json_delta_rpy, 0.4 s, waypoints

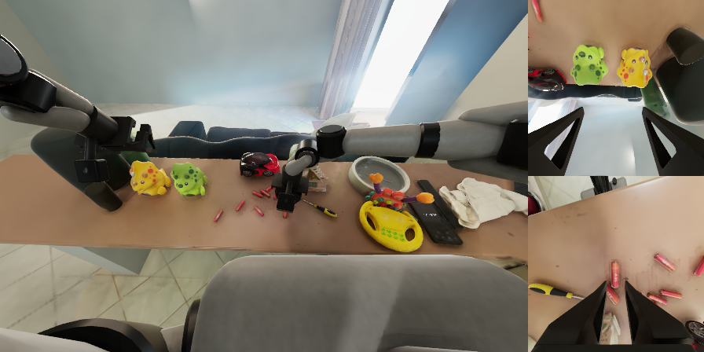R 367 -15 43, -17 3 -99, 26 97 -1, 27. L 408 387 228, 46 2 -89, -3 100 1, 90. Base. Camera 64 61 491, 69 -1 -73, 0 -100 0

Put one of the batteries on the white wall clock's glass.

{"right": {"position": {"x": -2.4, "y": -1.4, "z": -26.3}, "rotation": {"roll": 0.7, "pitch": -0.4, "yaw": 0.1}, "grip": 0.32}, "left": {"position": {"x": 0.0, "y": -0.1, "z": -0.2}}}
